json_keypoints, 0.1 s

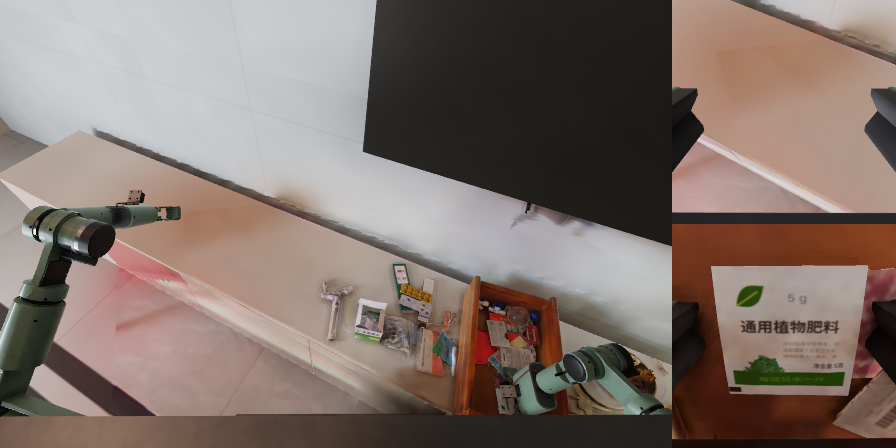R 307 -483 23, 2 -1 -100, 99 -13 2, 74. L 670 439 391, 72 -2 -69, 0 -100 2, 75. Base. Camera 103 0 1000, 66 -1 -75, -1 -100 1
{"right": {"points": [304.2, -482.3, 142.9, 260.4, -476.6, 21.9, 353.3, -489.2, 24.0]}, "left": {"points": [583.4, 440.9, 473.9, 670.0, 390.9, 392.3, 670.5, 486.3, 390.0]}, "base": [0.0, 0.0, 0.000]}

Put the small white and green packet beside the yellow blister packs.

{"right": {"points": [304.8, -481.9, 142.3, 260.4, -476.0, 21.2, 354.9, -488.8, 23.5]}, "left": {"points": [583.3, 440.9, 473.8, 669.9, 391.0, 392.1, 670.3, 486.4, 389.9]}}
